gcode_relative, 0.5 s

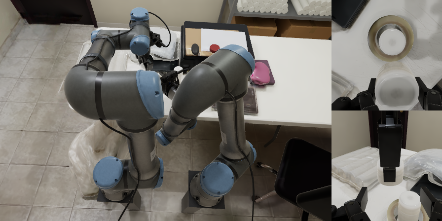R 502 75 189, 74 62 -25, 64 -77 0, 72. L 561 131 181, 0 0 -100, -77 -64 0, 53. Camera -181 -4 972, 52 1 -85, 5 -100 2

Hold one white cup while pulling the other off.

T1 G91 G1 X33.6 Y30.3 Z-11.6 A0.0 B0.0 C0.0 S72.5
T2 G91 G1 X-0.4 Y-0.4 Z-0.2 A0.0 B0.0 C0.0 S40.3
